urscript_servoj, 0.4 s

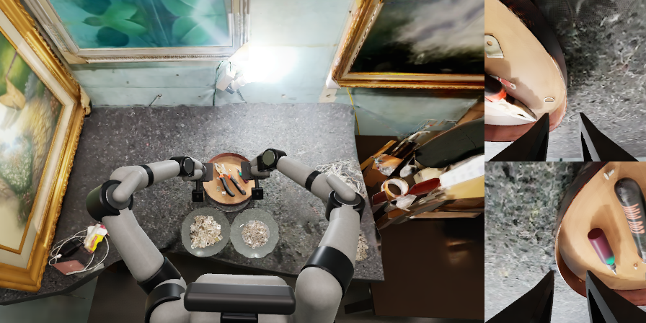R joints -61 21 -74 -74 -63 -36 -46, 500 -24 64, 28 4 -96, -13 99 1, 27. L joints 52 161 57 -110 -19 -17 -28, 493 177 57, 35 0 -94, -3 100 -1, 25. Camera -48 -11 1160, 48 3 -88, 5 -100 0
servoj([-1.0575, 0.3740, -1.2884, -1.2904, -1.1053, -0.6198, -0.8084]) # right
rq_move(178) # right
servoj([0.9094, 2.8061, 0.9893, -1.9198, -0.3389, -0.2945, -0.4943]) # left
rq_move(183) # left

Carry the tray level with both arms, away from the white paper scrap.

servoj([-1.0477, 0.3875, -1.2970, -1.2965, -1.0912, -0.5944, -0.8269]) # right
rq_move(176) # right
servoj([0.9142, 2.8180, 0.9961, -1.9108, -0.3261, -0.2909, -0.5096]) # left
rq_move(181) # left
